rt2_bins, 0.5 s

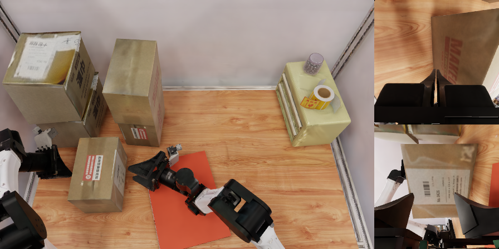R 335 177 99, 46 89 0, -1 0 -100, 88. L 333 400 104, 34 -47 -81, -2 -87 49, 1. Camera -6 -5 1027, 49 1 -87, 0 -100 -1

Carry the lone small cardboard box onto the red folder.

0 127 155 126 126 129 126 0 128 105 129 126 127 131 255
